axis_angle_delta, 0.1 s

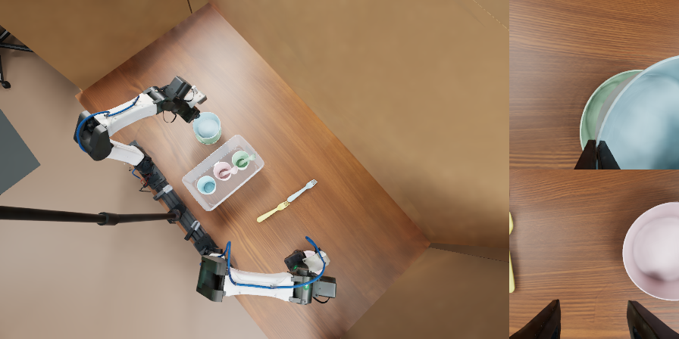R 262 -444 172, 32 15 -93, -16 -97 -21, 42. L 312 259 117, 37 -15 -92, 10 -98 20, 3. Camera 204 -263 1168, 14 17 -98, 77 -64 0

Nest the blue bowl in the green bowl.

right position: -0.3 -6.8 -2.6; rotation: 0.09 -0.70 0.71 2.9; gripper: 4.3
left position: -0.4 -0.4 -4.3; rotation: -0.58 0.80 -0.17 2.5; gripper: 0.0
